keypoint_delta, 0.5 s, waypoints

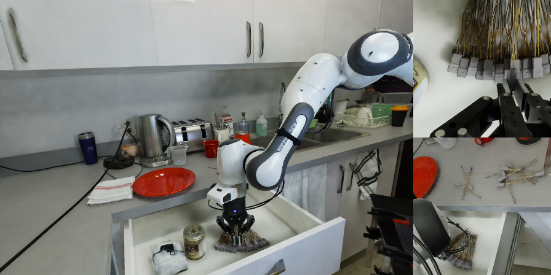R 67 510 569, 2 99 -10, 100 -3 -8, 12. Camera 383, -2 24 97, 100 7 0

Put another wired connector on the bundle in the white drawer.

R492508501508500504484502506
